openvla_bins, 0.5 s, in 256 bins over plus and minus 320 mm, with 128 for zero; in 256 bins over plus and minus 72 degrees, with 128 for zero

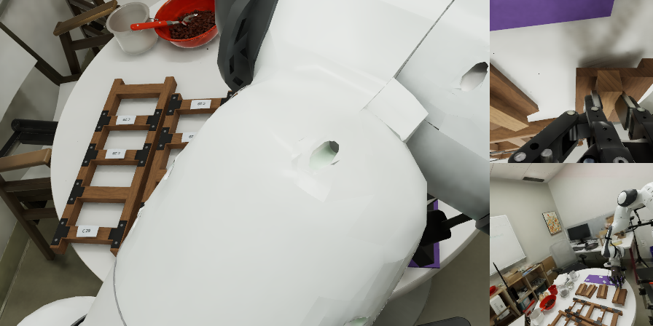R 92 129 900, -48 54 69, -19 71 -68, 22. Camera 853, -23 -57 -79

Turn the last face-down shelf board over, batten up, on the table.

128 128 128 128 128 128 11
